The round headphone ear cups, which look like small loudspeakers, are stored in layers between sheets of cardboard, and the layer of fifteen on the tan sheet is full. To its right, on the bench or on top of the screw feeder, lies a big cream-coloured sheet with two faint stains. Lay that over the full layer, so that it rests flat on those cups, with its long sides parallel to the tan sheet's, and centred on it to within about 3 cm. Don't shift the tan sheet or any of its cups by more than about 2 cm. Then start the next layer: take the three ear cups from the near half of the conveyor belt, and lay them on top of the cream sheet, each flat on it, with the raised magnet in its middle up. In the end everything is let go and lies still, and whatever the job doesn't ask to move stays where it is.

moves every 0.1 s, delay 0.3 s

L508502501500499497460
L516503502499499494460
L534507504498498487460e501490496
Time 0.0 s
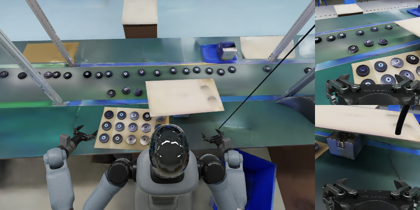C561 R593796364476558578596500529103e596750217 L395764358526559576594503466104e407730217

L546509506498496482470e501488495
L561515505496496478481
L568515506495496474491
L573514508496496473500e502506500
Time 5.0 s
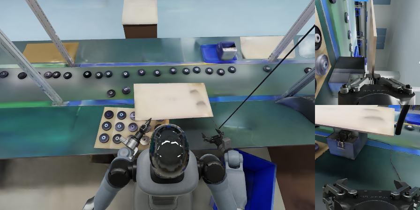C561 R593796364476558578596500529103e596750217 L486775378555500583501400499005e413760231

L436501473
L433501474500502501496
L434501473e481452499
L433500474501501501497e478454505
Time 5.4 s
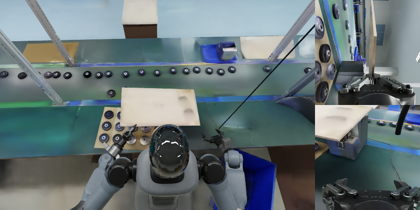C561 R593796364476558578596500529103e596750217 L461774366559499581502400498005e404739223

L437506473500502500497
L436511474500502500496
L443523479499501501497e479485520
L451534483499501501496e471488531
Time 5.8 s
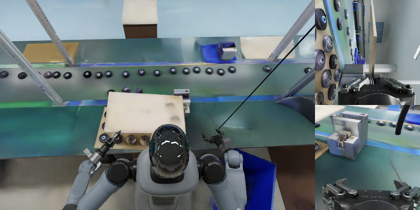C561 R593796364476558578596500529103e596750217 L436774354562499579501400498005e398724223

L470549487496501500496
L479557493495499500497
L491551498496500500496e480513534
L495543501497500500496e481510535
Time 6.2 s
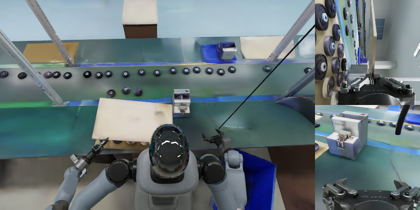C561 R593796364476558578596500529103e596750217 L417787346563501577502400500005e390721232

L499531501
L499521501
L499510503e495504513
L499505502e493498513
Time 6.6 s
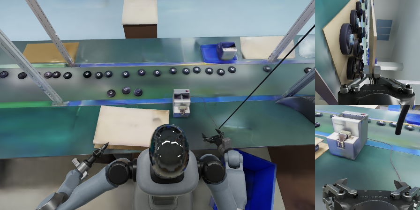C561 R593796364476558578596500529103e596750217 L415806344564505577502400506005e384726242

hold
L500498502
L500497502
L500497502
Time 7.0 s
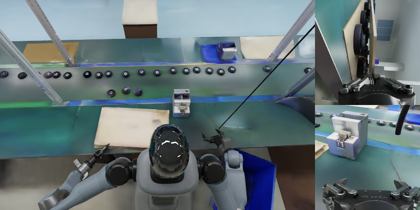C561 R593796364476558578596500529103e596750217 L415810345564505577502400505005e383728246

L501498501
hold
hold
hold
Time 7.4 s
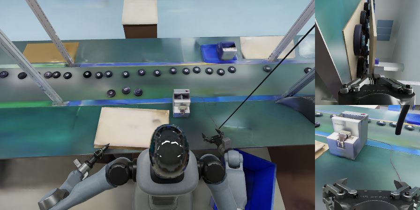C561 R593796364476558578596500529103e596750217 L415809345564505577501400505005e383728246

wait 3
L500501500498500502536
L500502500497500503536
L501504501494501507529
L501506500492501509510e489468513
L503505500492501509500e489466514
L504507498491501509500
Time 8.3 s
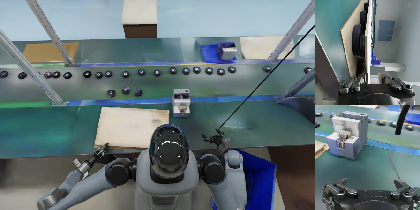C561 R593796364476558578596500529103e596750217 L415810345563511577506401509038e381723247

L500504494493501507500
L496499492496501505500
L489495484497501504500
L484489480498500503500e505482488
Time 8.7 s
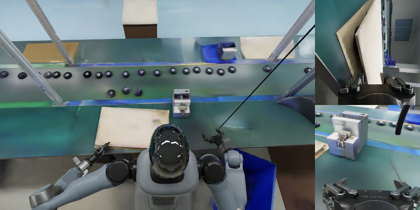C561 R593796364476558578596500529103e596750217 L415812346561526575518403519039e379713248

L483479484498500506500e511476478
L487472490498502509500
L493468512498503513540
L497470529496503517540
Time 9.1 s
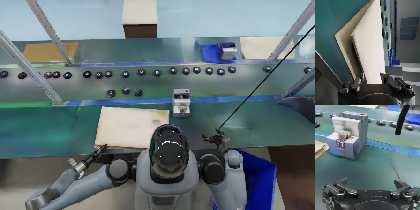C561 R593796364476558578596500529103e596750217 L410807340560532573523405522039e382706243

L502474549497504519540e507500489
L502483558496505520534e496512504
L502485567497505521523
L501487568497505521512
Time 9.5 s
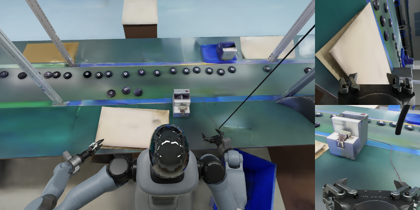C561 R593796364476558578596500529103e596750217 L407797350553549569545415527081e386700237

L500489567497505521500
L498489568496504522500
L498489568496504521500
L497490568497504521500
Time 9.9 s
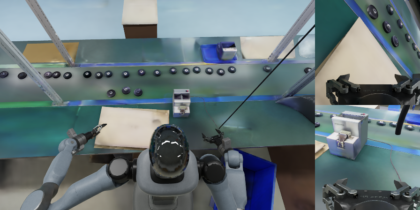C561 R593796364476558578596500529103e596750217 L406793377540568562569434528103e380704248

L493499566497503520500
L494505566497503518500
L492516565497502517500
L490523564497502516500
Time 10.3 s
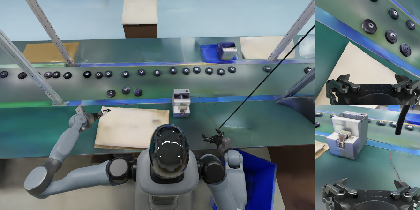C561 R593796364476558578596500529103e596750217 L406792404521580556587459526103e373708275

L489529561496501516500
L488532559496501516500e525495577
L489529555497501515500e529492570
L485523553498500514500
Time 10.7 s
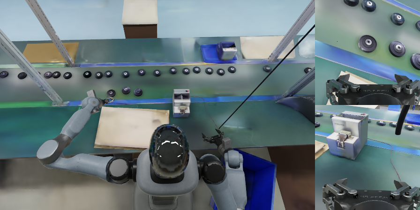C561 R593796364476558578596500529103e596750217 L405799430505585552595480523103e376711306

L486516539498499510500
L489514524498500507500
L488508510499499504500
L493504502e504495506
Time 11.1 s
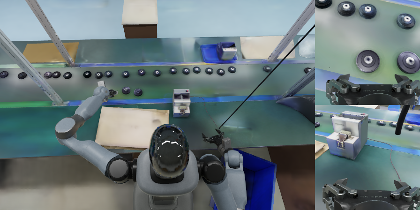C561 R593796364476558578596500529103e596750217 L404809450492587549598497521103e385710330

L494502498e501494502
L496500500
L497500500
L497501500
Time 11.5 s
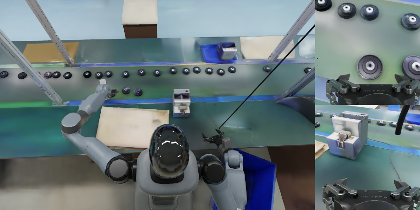C561 R593796364476558578596500529103e596750217 L402811453489587548598500522103e389710335

L498500500
hold
hold
hold
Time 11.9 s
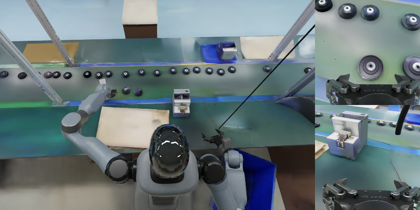C561 R593796364476558578596500529103e596750217 L401811453489587548598500522103e389710335

hold
L499508506
L498515512
L495524517
L491529520
L491523514e519503520
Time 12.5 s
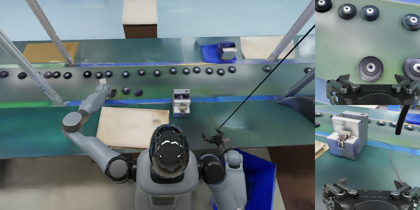C561 R593796364476558578596500529103e596750217 L402814455489587548598500521103e392711338

L492514508e514496514
L492502505500500501461
L497499503501500501461
L498499501500500500471
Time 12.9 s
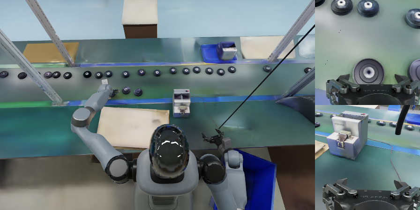C561 R593796364476558578596500529103e596750217 L400823461489587547598501522103e398714345

L500501499500500500490
L499501499500500500491
L500501499500500500491
L499501499500500500491
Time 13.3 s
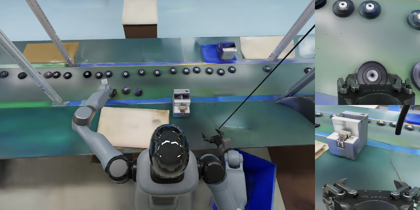C561 R593796364476558578596500529103e596750217 L399823462488587548598501522074e399713346

hold
L500494498
L501487496
L505474491
L509466485
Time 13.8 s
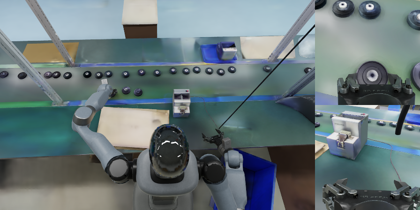C561 R593796364476558578596500529103e596750217 L400823461488587548598501521074e397712345

L519471471e480474477
L527479460e478477472
L532490447
L534494443
